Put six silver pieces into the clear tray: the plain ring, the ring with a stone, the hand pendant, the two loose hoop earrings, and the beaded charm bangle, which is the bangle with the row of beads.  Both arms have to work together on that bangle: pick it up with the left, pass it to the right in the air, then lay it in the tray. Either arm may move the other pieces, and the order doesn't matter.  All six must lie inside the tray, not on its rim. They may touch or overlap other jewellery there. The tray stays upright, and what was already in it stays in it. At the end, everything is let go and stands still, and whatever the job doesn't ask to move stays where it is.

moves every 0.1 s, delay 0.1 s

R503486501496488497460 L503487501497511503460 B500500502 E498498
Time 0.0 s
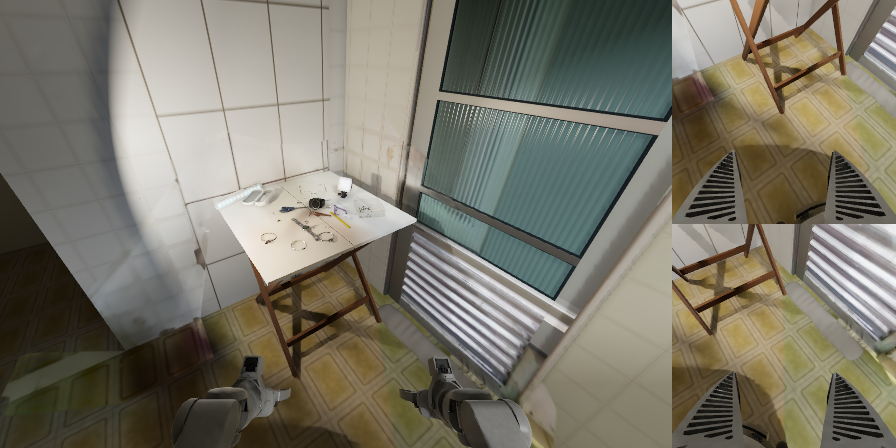C533 R568711352502586551600498499119e558607233 L454710352500586551600499501119e441607232 E500533

R507472502493476494460 L505473502493523506460
R517462507493471491460 L498464506492527509460
R521461507492470490460 L493463508493528510460
R524460509492470490464 L493462509493528510463
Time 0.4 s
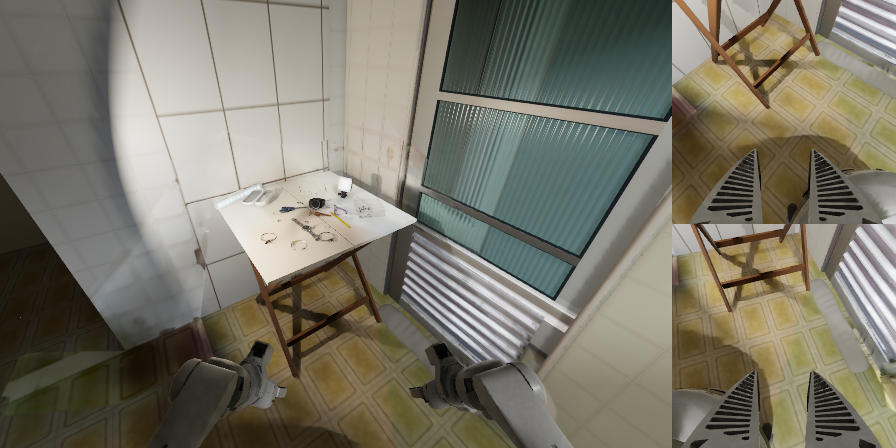C533 R567703351493590543596495527066e572608237 L459703351509590542597502475067e430605240 E500533

R525459510493471491489 L492462510493528510486
R526458511493471491500 L493460512494528510500
R526458511493470490500 L493459514494527510500
R531451516493474490500 L495455516493526510500
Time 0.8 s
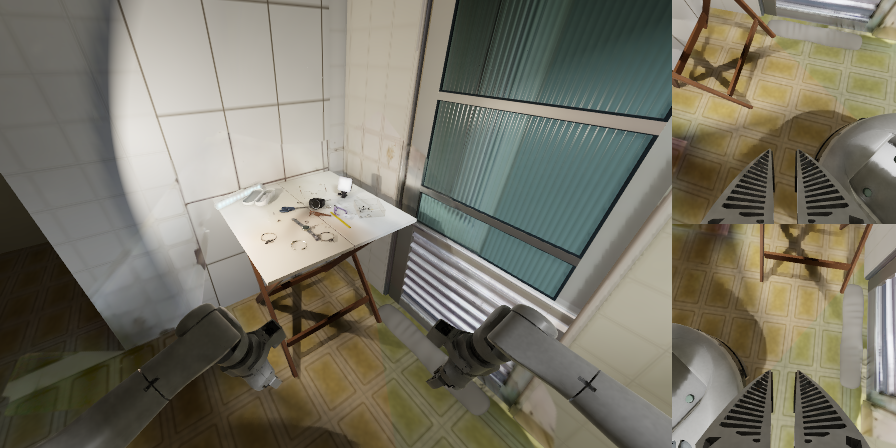C533 R571690350487596526574492567029e602598254 L462690350514595526576506436029e410590264 E500533

R533445518492478490500 L495448522493525511500
R539436522491484489500 L498435531492524511500e509412581
R542430522491489488500 L507425532490524509500e526408578
R543427524491490488500 L516418533488526509500e543403572
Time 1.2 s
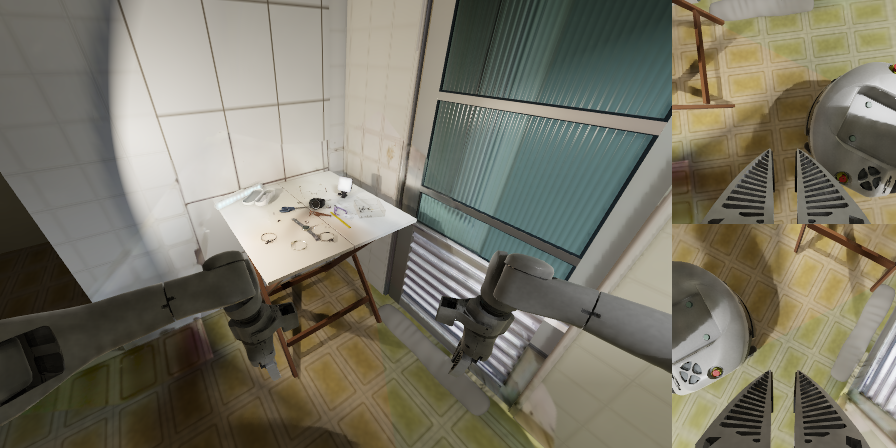C533 R583670350496600502545500590029e618575277 L465675348508600502543499410029e408559296 E500533

R541430520490490489500e511421548 L522415533487528509500e560402562
R542425522490490489500e505406547 L524413535488529509500e572409549
R546417523490489488500e496393546 L527415534489529508500e590406532
R535432523494492491500e495419532 L521448524495517504500
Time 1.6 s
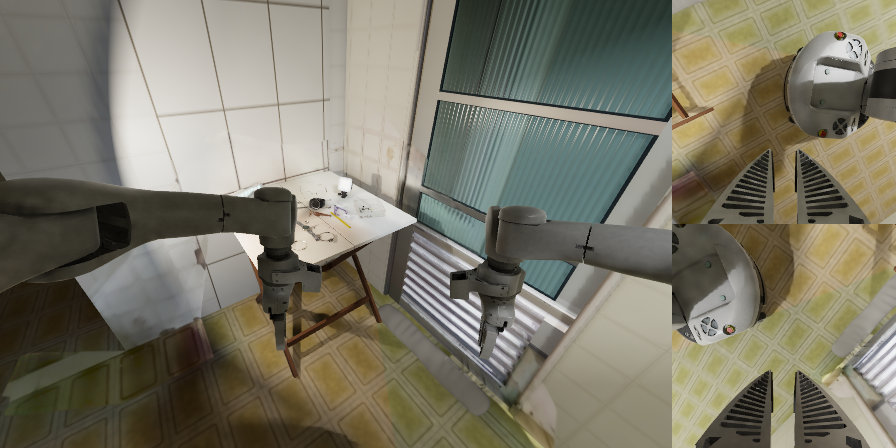C533 R596653349510598485532511594029e621553292 L472649352493597477509478403029e428529317 E500533

R525448525500496494500e496446518 L512473525504506500500
R508469524504499498500 L503495504
R500493505
hold
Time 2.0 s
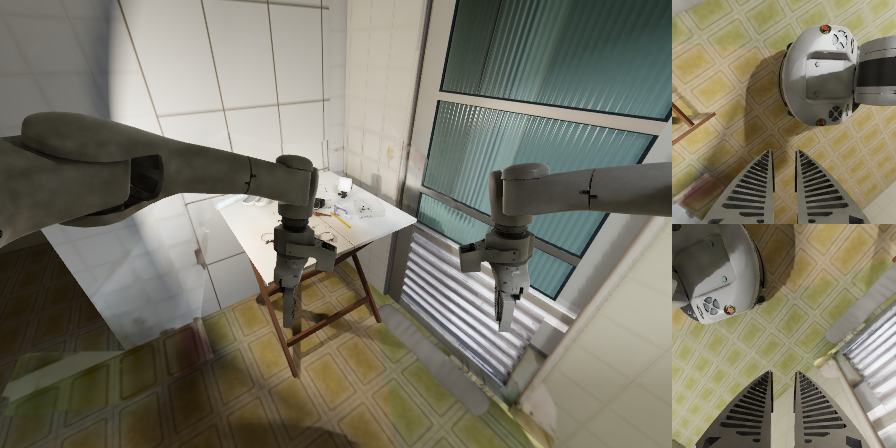C533 R603638356518597484528511595029e619535299 L475639358489597478499477403029e440516320 E500533

hold
R500500498
R500500498
hold
hold
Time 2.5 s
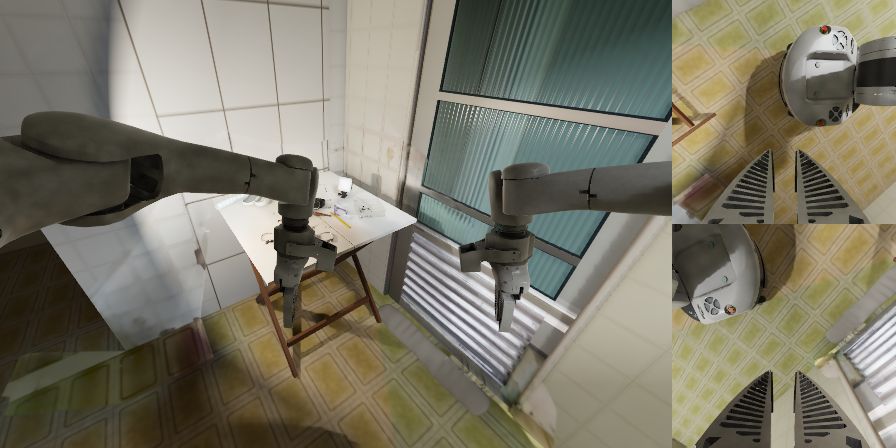C533 R603637356517597483528512595029e619535300 L476639358489597478499478403029e440516320 E500533

B504498504
B509497507
B514496510
B518494511
B520493512
B521493512
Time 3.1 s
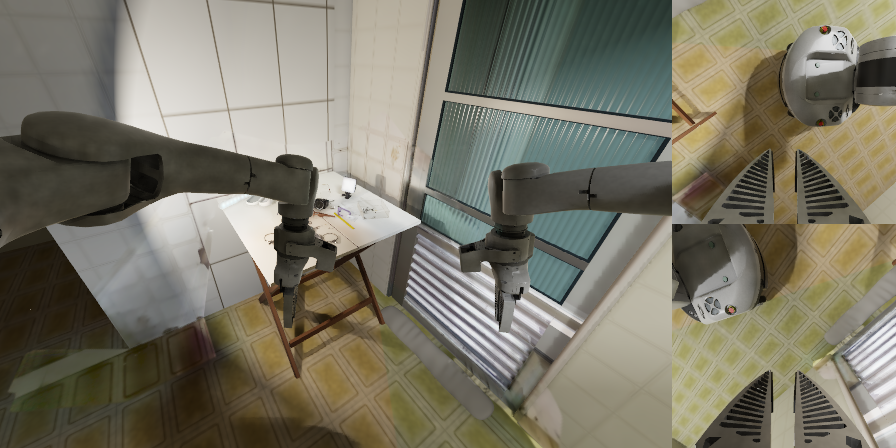C533 R600643353517597483529512595029e616540296 L473645356489597478499478403029e437522318 E500533

B521492512
B521492512
B521492512
B521492511
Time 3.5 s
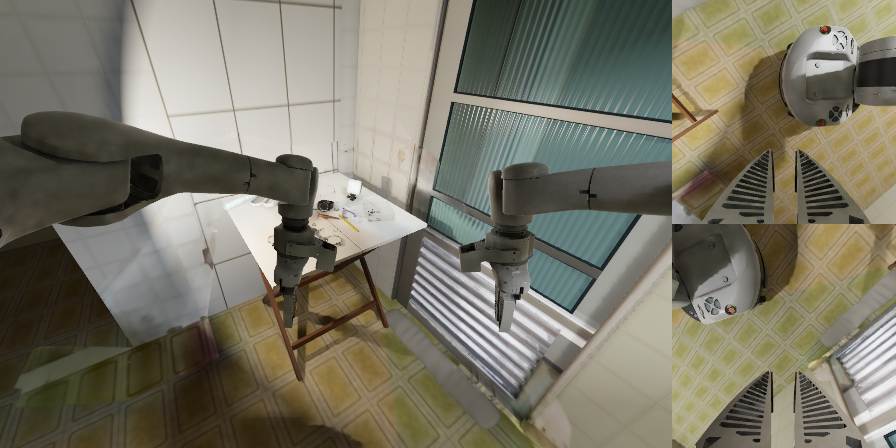C532 R603643352517597483529512595029e618541295 L475645356489597478498478403029e440522318 E500533

B521492512
B521492512
B521492512
B522492512
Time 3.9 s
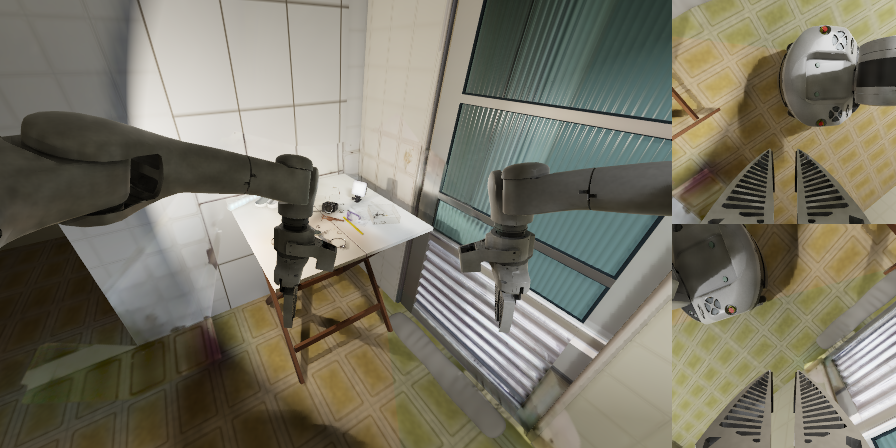C533 R600639358517597483529512595029e616537302 L473641361489597478499478403029e437518323 E500533

B522492511
B522492511
B521492512
B521492512
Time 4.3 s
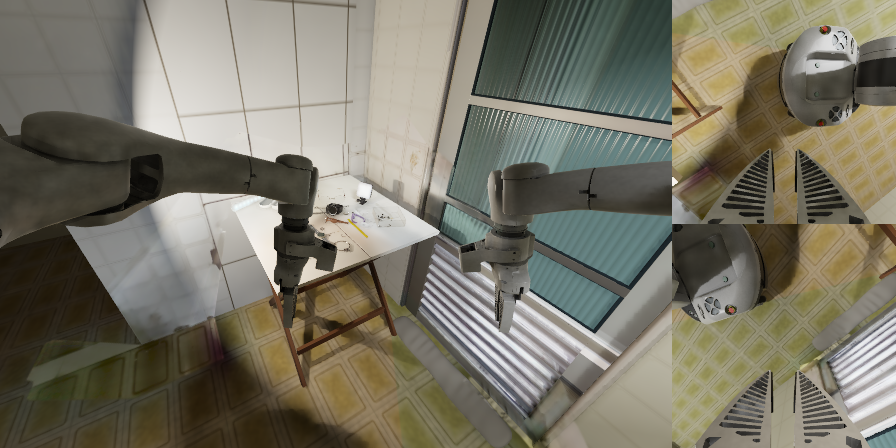C532 R601639354517597483529512595029e616536298 L473640357489597478499478403029e438517319 E500533

B521493512
B521493512
B521492512
B521492512
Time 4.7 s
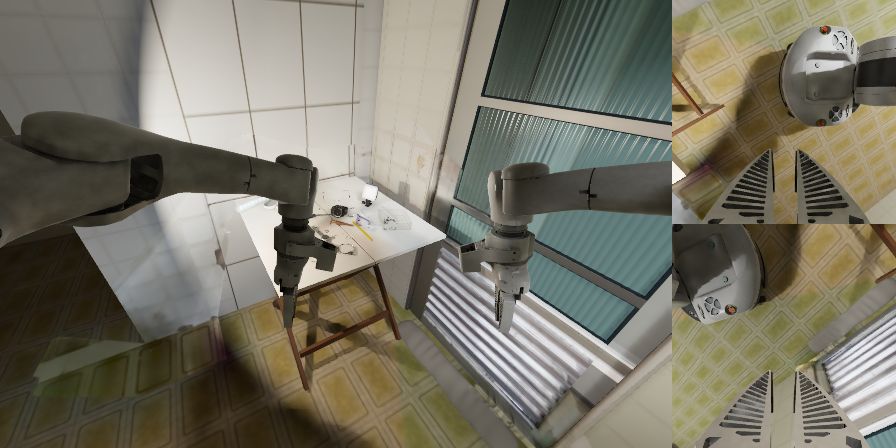C533 R604640357517597483529512595029e619537300 L476642360489597478499478403029e440519322 E500533

B521492511
B521492511
B521492511
B521492512
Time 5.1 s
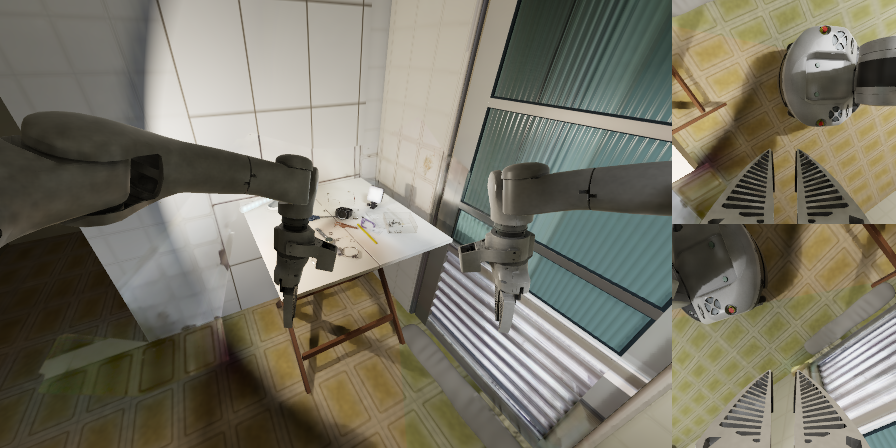C533 R600638355517597483529512595029e615536299 L472640359489597478498478403029e436517321 E500533

B521492512
B521492512
B521492512
B521492512
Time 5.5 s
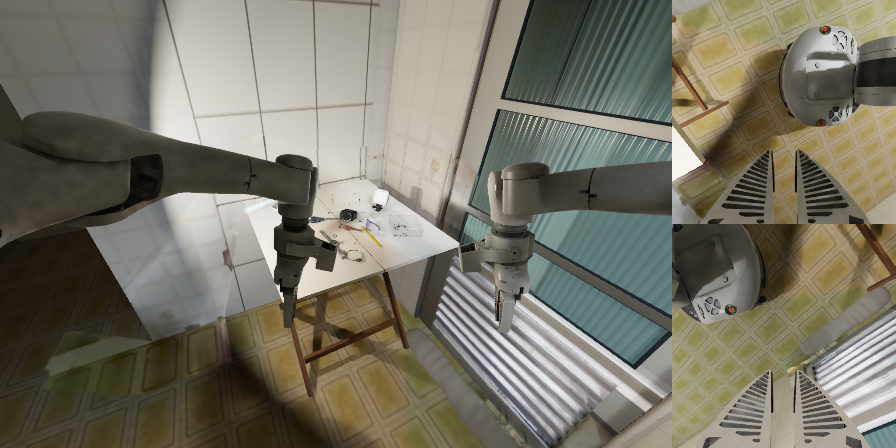C532 R600641357517597483528512595029e617538301 L473643359489597478500478403029e438519321 E500533

B521492512
B521492512
B521492512
B521492512
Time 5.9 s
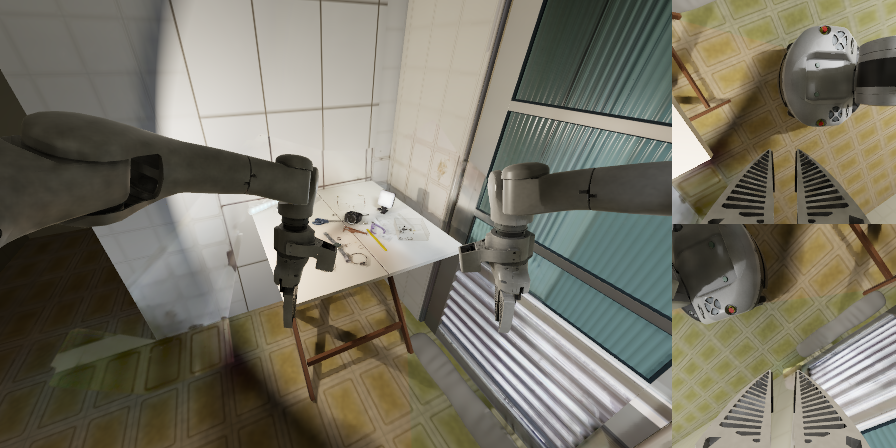C533 R601640357517597483528512595029e617537301 L473641360489597478499478403029e438518322 E500533

B521492512
B521492511
B521492511
B521492511
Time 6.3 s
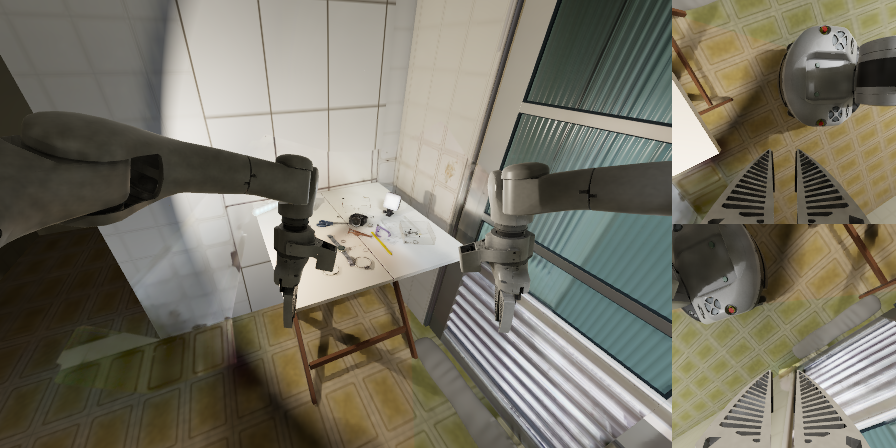C533 R600640358517597483528512595029e616538301 L473642360489597478499478403029e437519322 E500533

B521492512
B520492512
B520492512
B520492512
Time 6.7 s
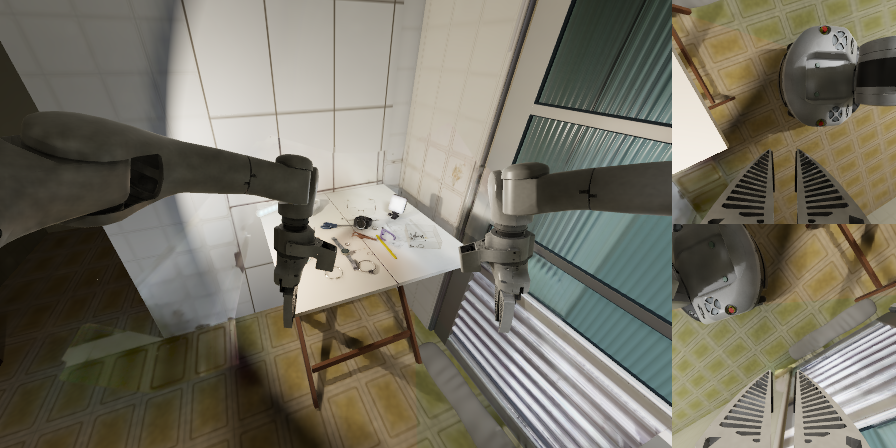C532 R603640356517597483528512595029e619538300 L475642359489597478499477403029e440519321 E500533

B521492512
B521492512
B521492512
B521492512
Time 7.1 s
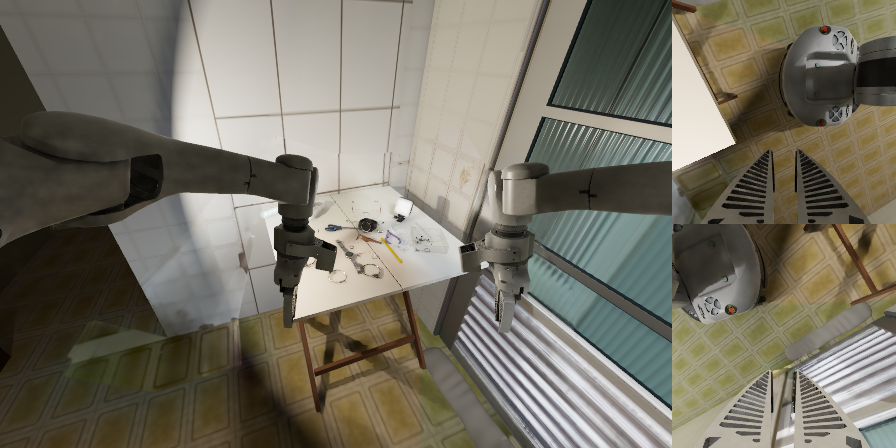C533 R597642351517597483529512595029e612539294 L469644354489597478499477403029e433521316 E500533

B521492512
B521492512
B520492512
B520491511
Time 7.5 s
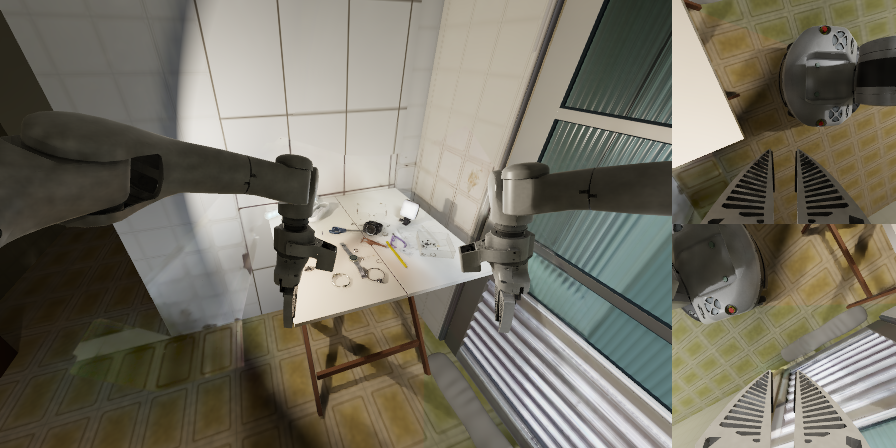C533 R600635354517597483529512595029e615533297 L472637357489597478498477403029e437514320 E500533

B520491511
B520491511
B521492512
B521492512
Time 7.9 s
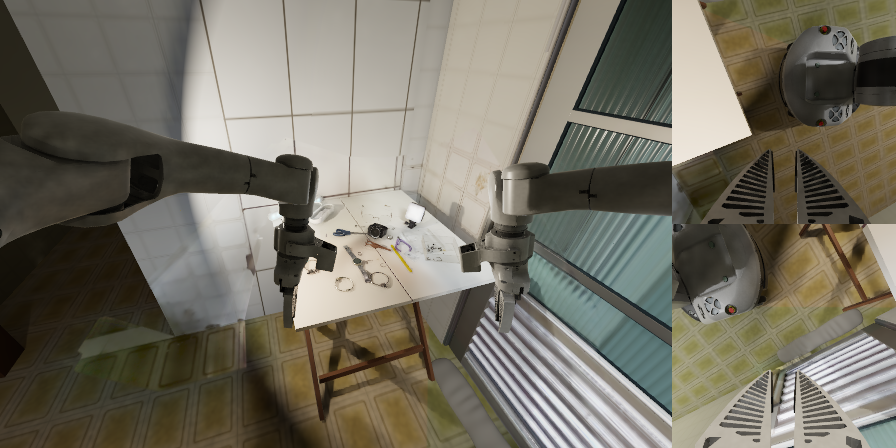C532 R600637354517597483529512595029e615535298 L472639357489597478499477403029e436516320 E500533

B521492512
B521492512
B521492512
B521492512
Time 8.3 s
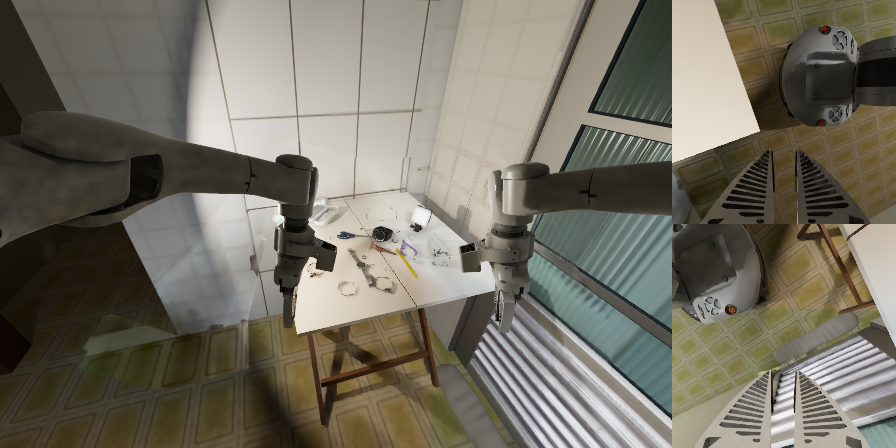C533 R600640355517597483528512595029e616538299 L472642357489597478499477403029e437519319 E500533

B521493512
B521493511
B521493511
B521493512
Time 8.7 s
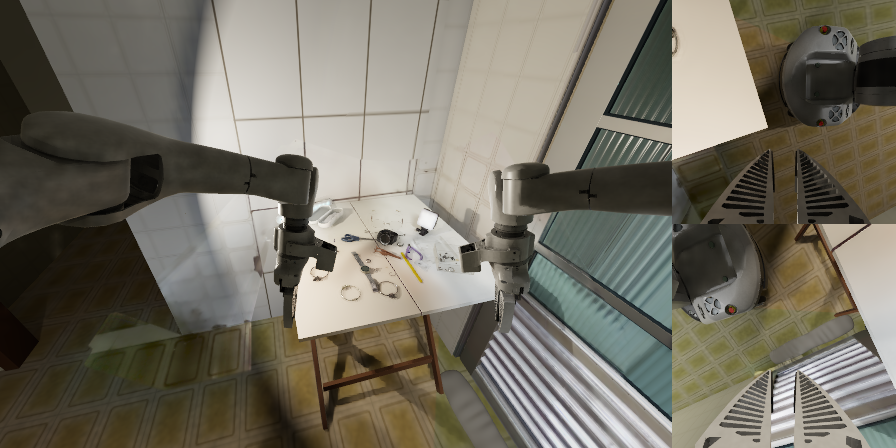C533 R599639355517597483529512595029e615536299 L472640358489597478499477403029e436517320 E500533

B521493512
B521494512
B521494512
B521494512
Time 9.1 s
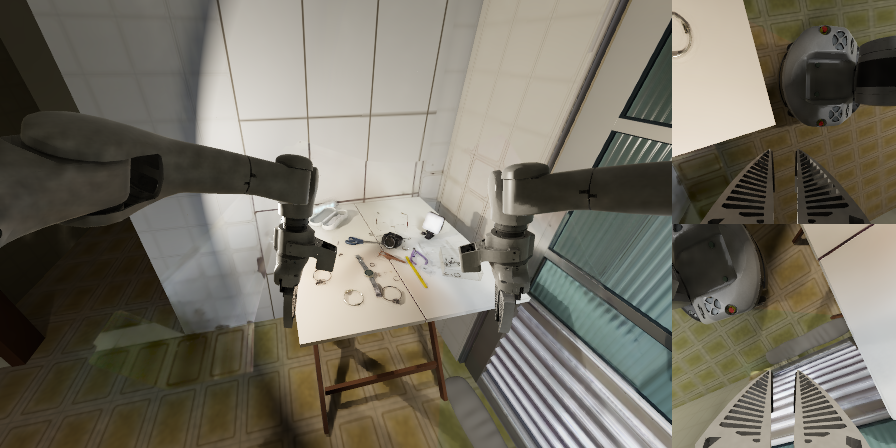C533 R602639352517597483529512595029e617537296 L474641356489597478498477403029e439518319 E500533

B521495512
B522495511
B522495511
B522495511
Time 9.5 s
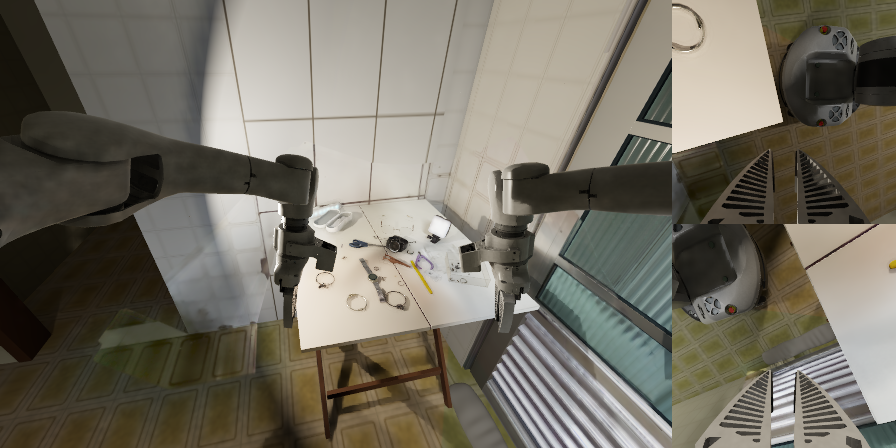C533 R601641354517597483530512595029e616539297 L473643359489597478498477403029e437520321 E500533

B522495512
B522495512
B522496512
B522496512
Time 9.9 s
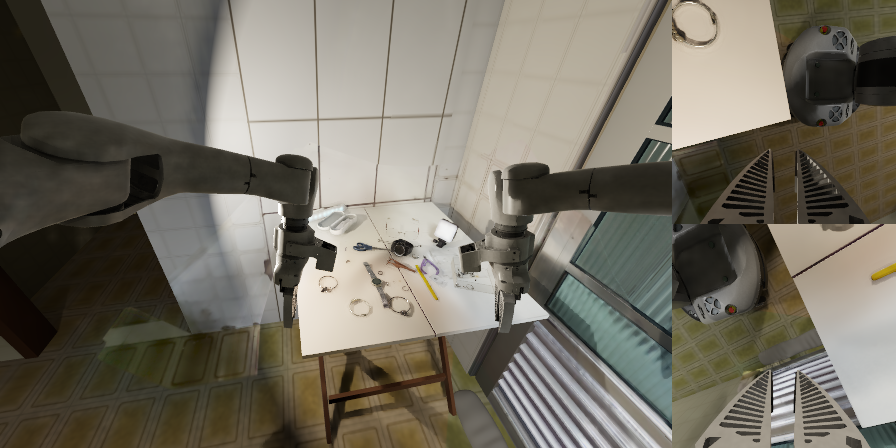C533 R600641351517597483529512595029e616538295 L473643355489597478498477403029e437519317 E500533

B522496512
B522495512
B522495512
B522495512
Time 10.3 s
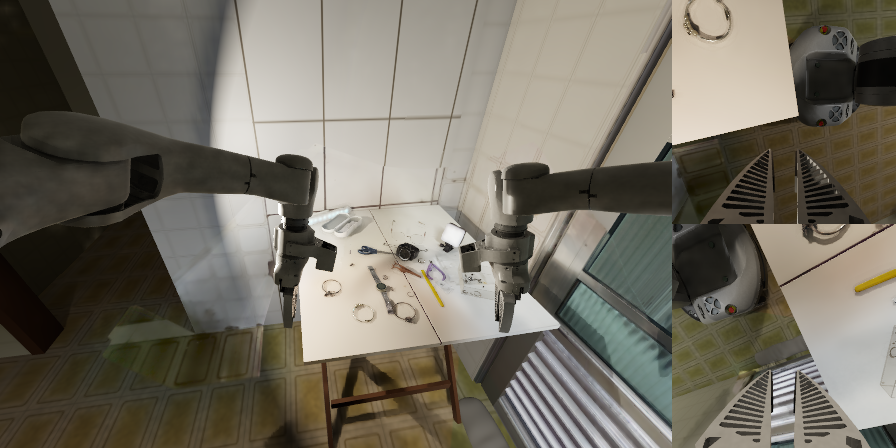C533 R601640354517597483529512595029e616537297 L473642357489597478499477403029e438518319 E500533

B522495512
B522495512
B522495511
B522495511
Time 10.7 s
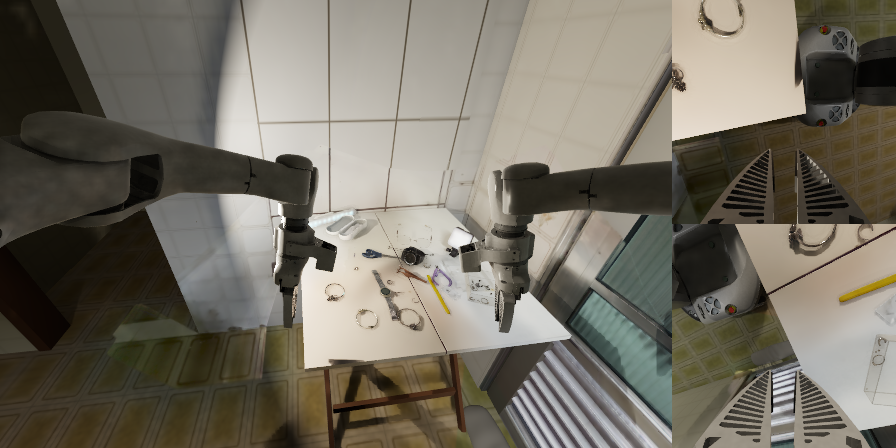C533 R603639355517597483529512595029e618537298 L475641358489597478498477403029e439518320 E500533

B522495511
B522495512
B522495512
B522495512
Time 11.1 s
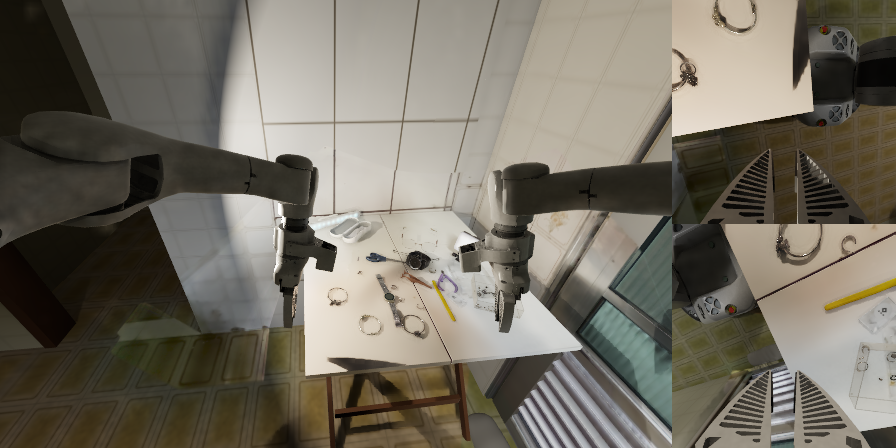C532 R600638357517597483528512595029e616535301 L472640359489597478499477403029e437516321 E500533

B522495512
B522495512
B522495512
B522495512
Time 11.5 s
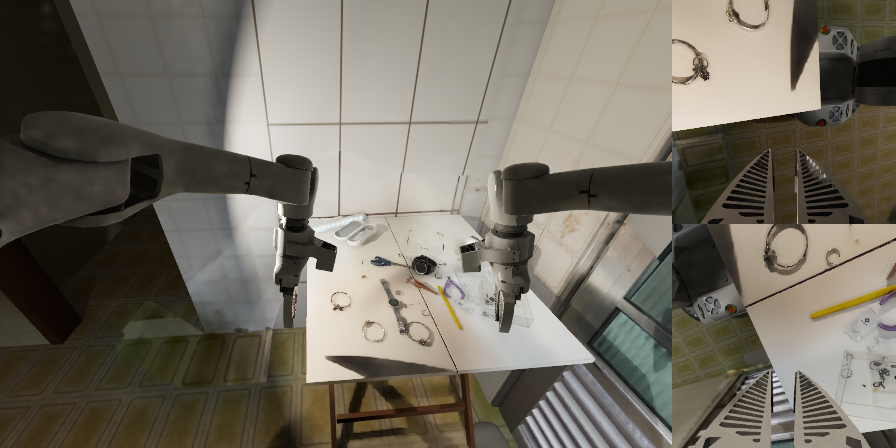C533 R604638354517597483529512595029e620535298 L477640357489597478499477403029e441516320 E500533

B522495512
B522495512
B522495511
B522495511
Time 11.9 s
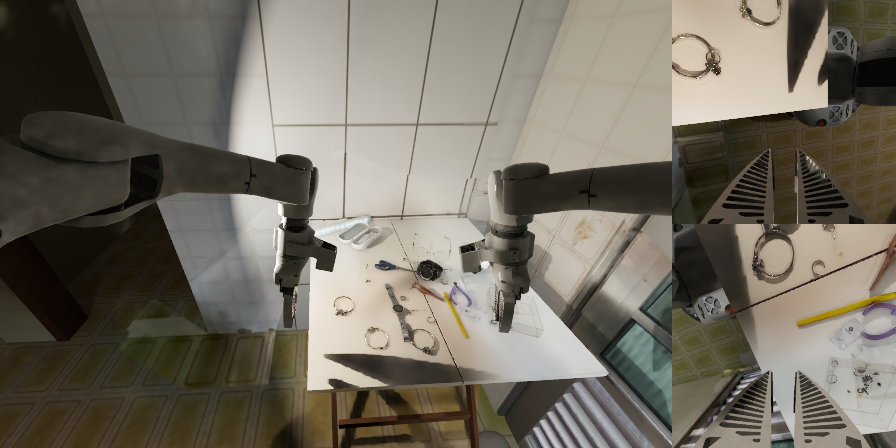C533 R600640355517597483529512595029e615537299 L472641359489597478498477403029e436518321 E500533

B522495512
B522495512
B522495512
B522495512
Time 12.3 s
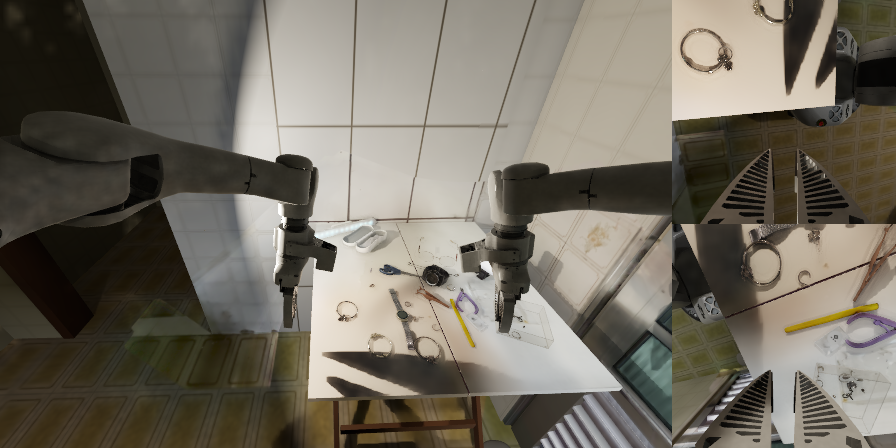C532 R603636353517597483529512595029e619534297 L475638356489597478498477403029e440515318 E500533

B522495512
B522495512
B522495512
B522495512
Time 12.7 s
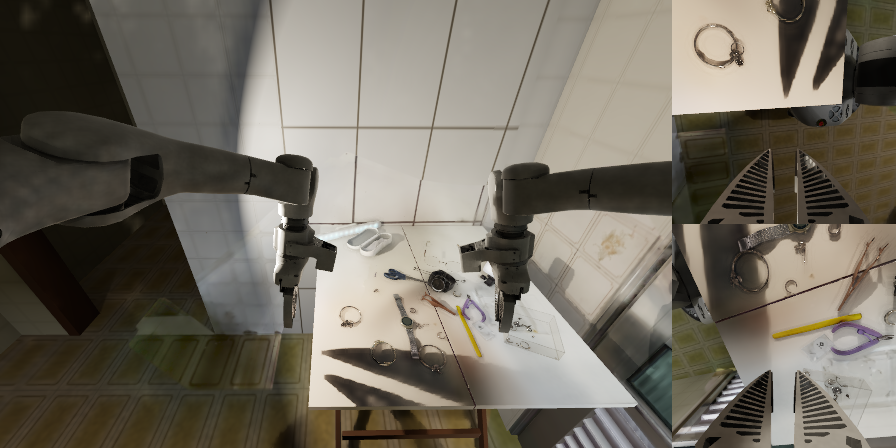C533 R599641357517597483529512595029e614538301 L471643361489597478498477403029e435520323 E500533

B522495511
B522495512
B522495512
B522495512
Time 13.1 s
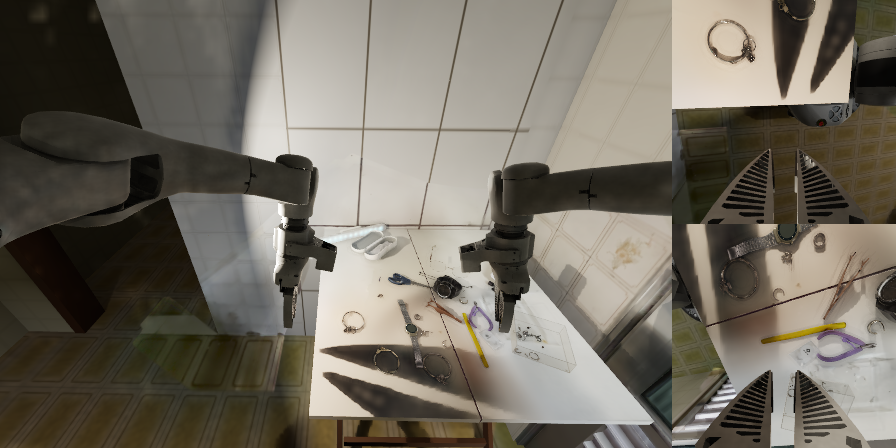C533 R601639354517597483529512595029e617536298 L473641357489597478499477403029e438517319 E500533

B522495512
B522495512
B522495512
B522495512
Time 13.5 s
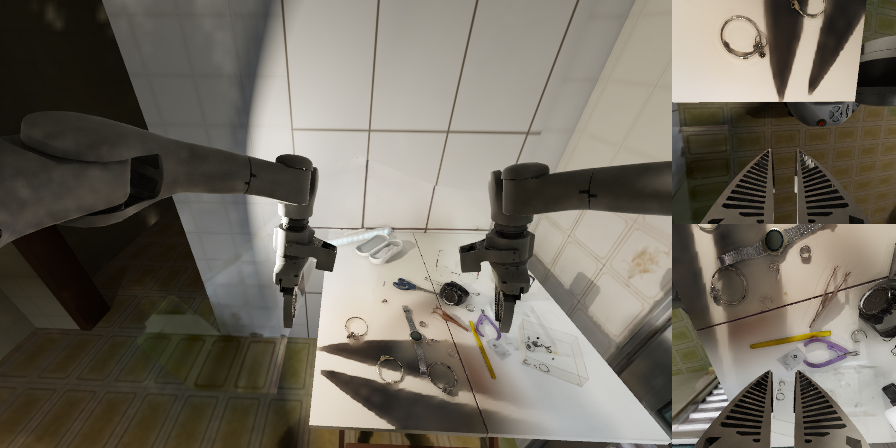C533 R600639355517597483528512595029e616537299 L472641358489597478499477403029e437518320 E500533

B522495512
B522494511
B517496508
B513497505
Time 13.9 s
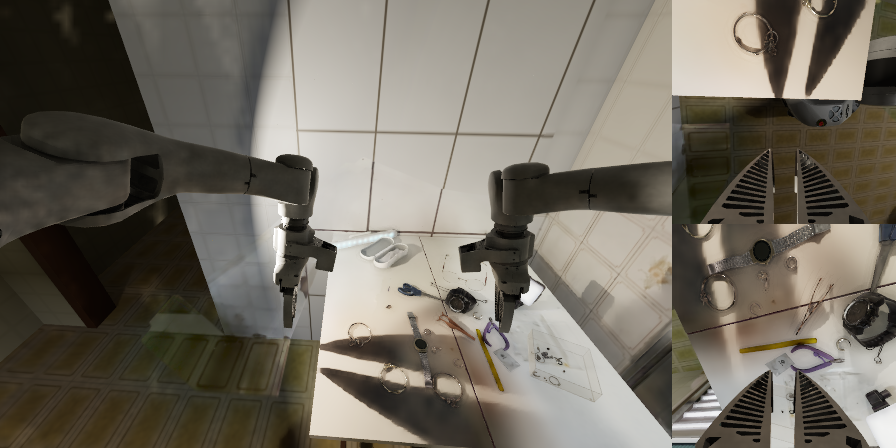C533 R600643354517597483528512595029e616541297 L472645356489597478499477403029e437522318 E500533

B508499502
B505499501
hold
hold
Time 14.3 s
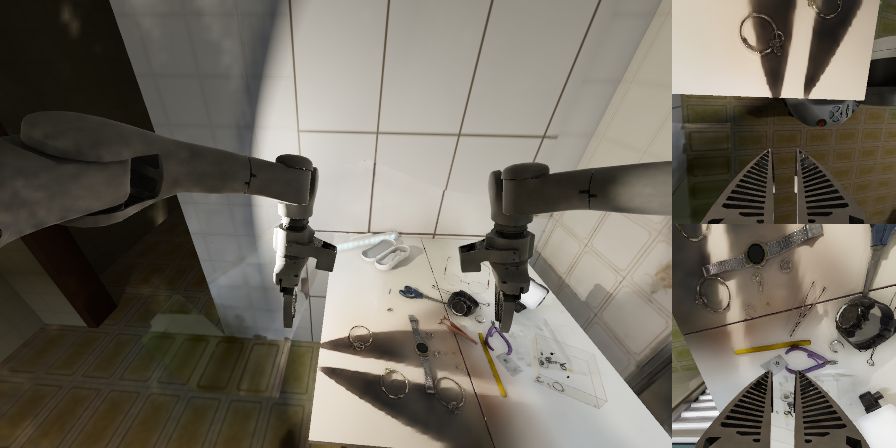C533 R601640355517597483529512595029e616537299 L473642359489597478498477403029e437519321 E500533

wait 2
R501503507503512501500
R502505515505524501500
R504508516506529501500
R503509515506530500500
R504509513505530500500e488509510
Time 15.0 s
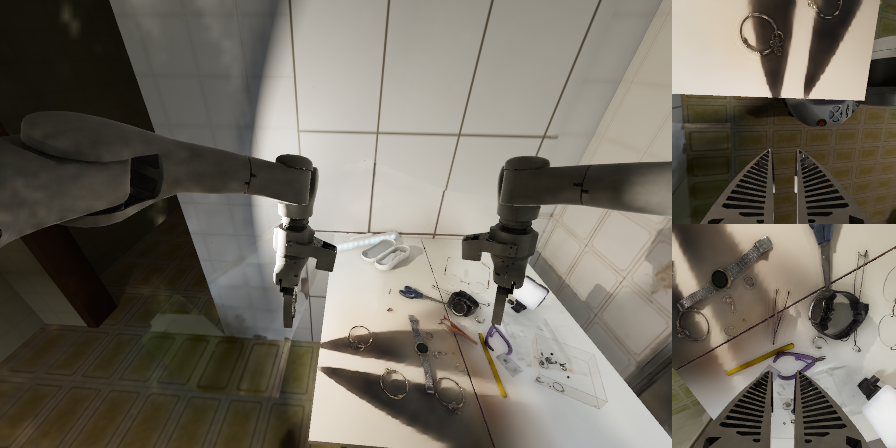C533 R601641362510599487558505581029e613541301 L473642359489597478498477403029e437519321 E500533

R504510513505529501500e487509510
R505506518506529500500
R505509513505530500500
R506505520507532500500
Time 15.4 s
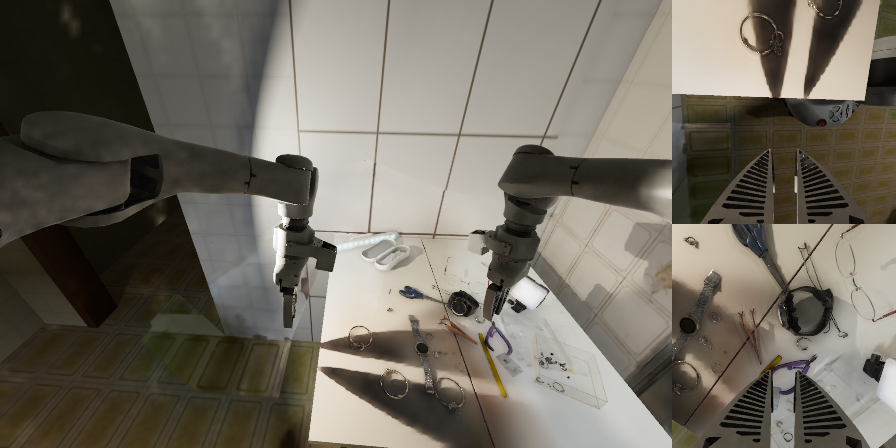C533 R601645367504599490584502554029e609543304 L473642359489597478498477403029e437519321 E500533

R507504523508536500500e492495507
R508509521507535499500e494505503
R508513520507534499500
R507525515505524500500
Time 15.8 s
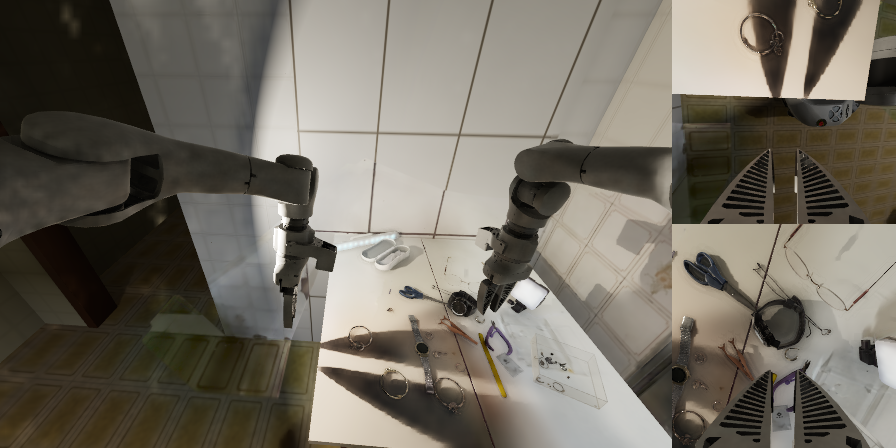C533 R602647374501600498598500521029e606542307 L473642359489597478498477403029e437519321 E500533

R507535507501513500500
R505525500499504499500e492507504
R499509499e498498501
R498497506
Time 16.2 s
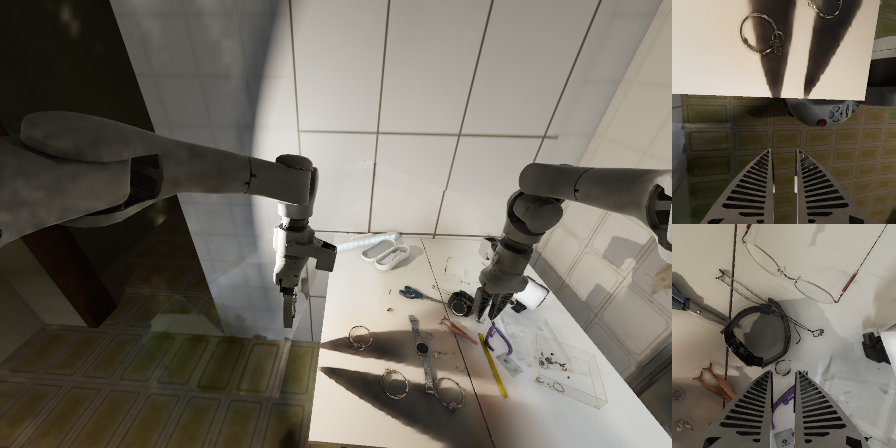C533 R604657376501600499600499505029e604548308 L473642359489597478498477403029e437519321 E500533

R499498502
hold
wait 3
R499506499500495500500
R499513498500490500500
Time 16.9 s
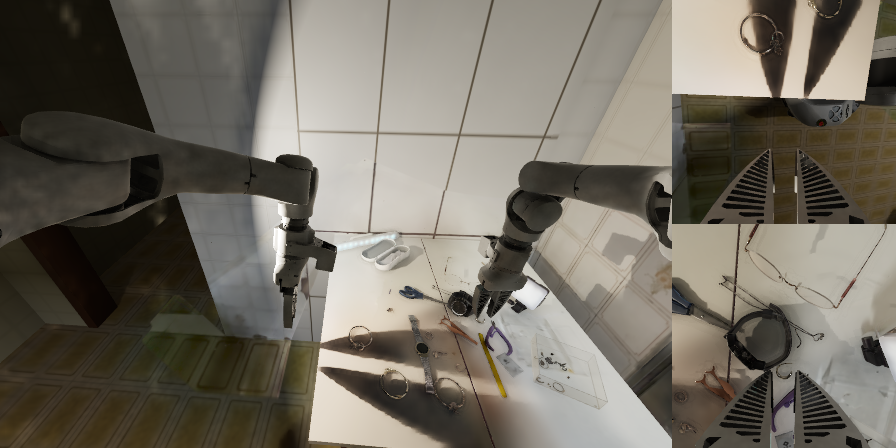C533 R604657377501600500600499506029e604547308 L473642359489597478498477403029e437519321 E500533

R500513498500492500500
R499510499
R501508498
R502506498e501496500
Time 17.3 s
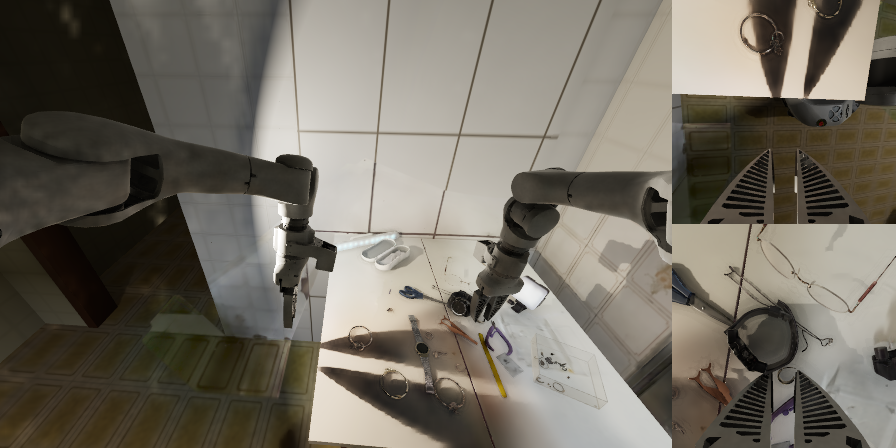C533 R603661377500600501599500514029e604547307 L473642359489597478498477403029e437519321 E500533

R503504498e502495500
R499499503
R499500501500500500495
R500500500500501500495
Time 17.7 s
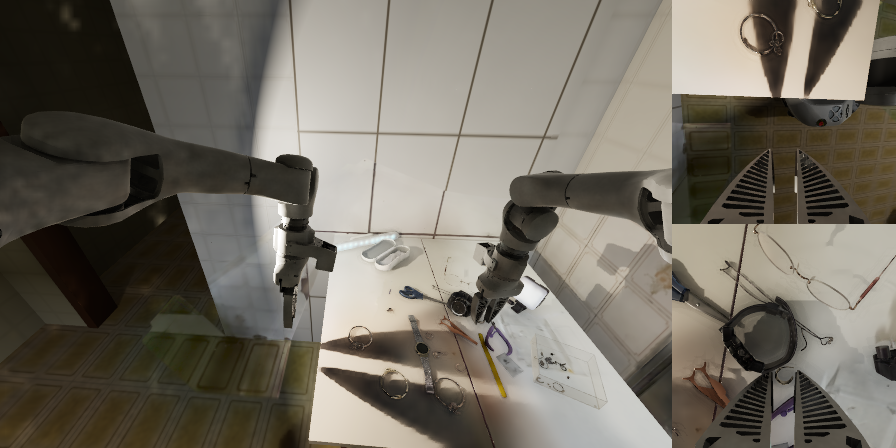C533 R604662376501600500599499515028e604547308 L473642359489597478498478403029e437518321 E500533

R500500500500501500495
R500501499500500500495
R500501499500500500495
R499501500500500500495
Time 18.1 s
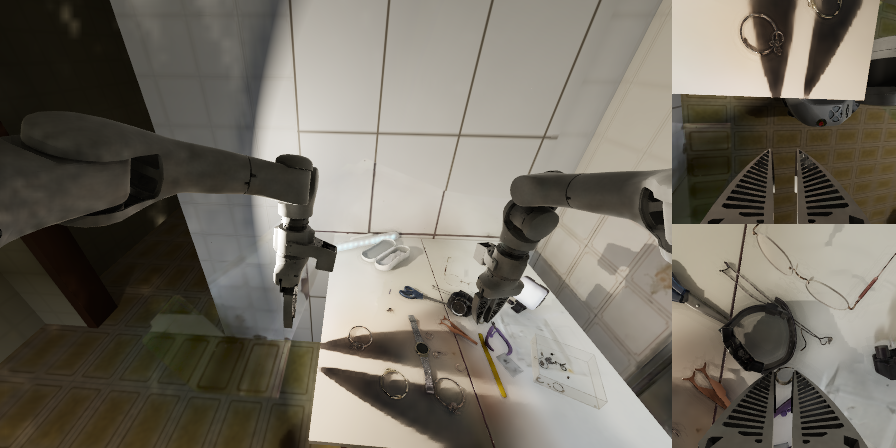C533 R604662376501600500599499514022e604547308 L473642359489597478498478403029e437518321 E500533

R499500500500500500495
R500500500500500500495
R500501500500500500509
hold
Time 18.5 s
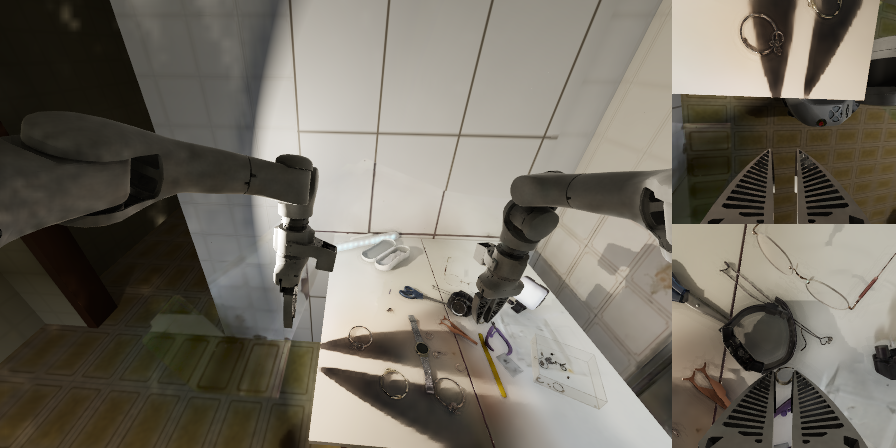C533 R604662376501600500599499514021e604546308 L473642359489597478498478403029e437518321 E500533

hold
hold
R500493500500498500500
R500485500500496500500
R505469497500488500500
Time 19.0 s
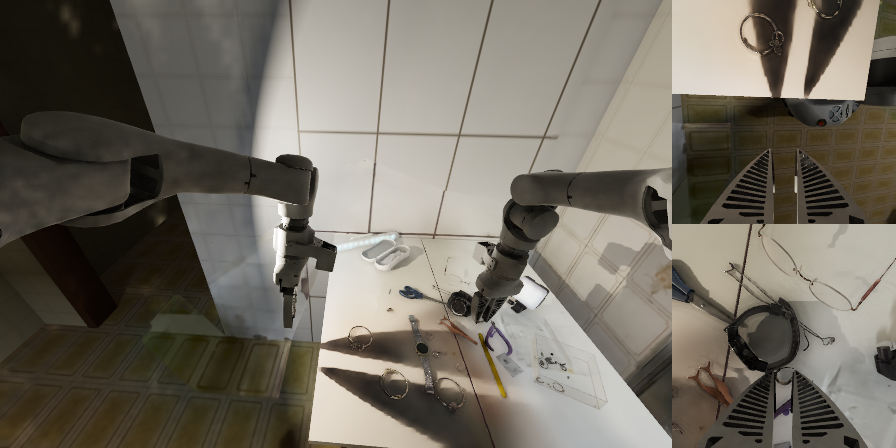C533 R603661376500600501599500515022e604546307 L473642359489597478498478403029e437518321 E500533

R508458494500482499500
R520466481501478500500
R532480467501476500500
R536490460501477501500e541476453
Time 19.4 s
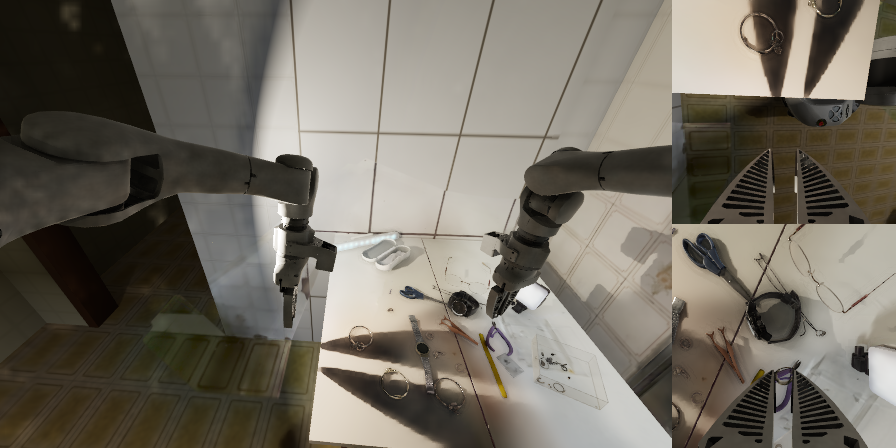C533 R607650371501600500592499538022e613536302 L473642359489597478498478403029e437518321 E500533

R534493460501478501500e535482450
R533492463502479502500
R532494462502479502500
R532494463502479502500
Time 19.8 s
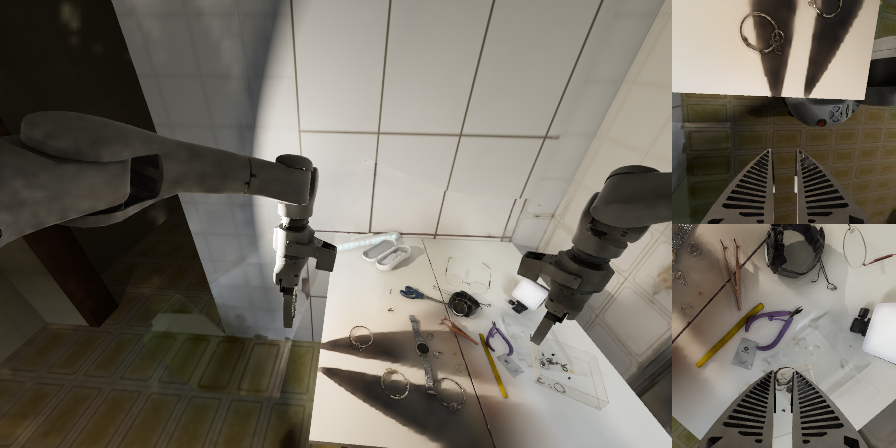C533 R625649350502600499572499569022e628529279 L473642359489597478498478403029e437519321 E500533

R530494465502479502500
R521500477502485502500
R511507490503490503500
R508516495502494501500
